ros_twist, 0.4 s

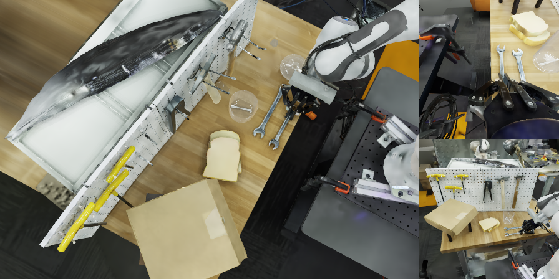R 376 -5 18, 0 70 -71, 100 0 0, 12. Camera 461 383 1410, 7 -14 -99, -88 -48 0

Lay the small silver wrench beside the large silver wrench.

twist: {linear: {x: 0.001, y: 0.000, z: 0.001}, angular: {x: 0.00, y: 0.00, z: 0.00}}
gripper: {position: 0.000}
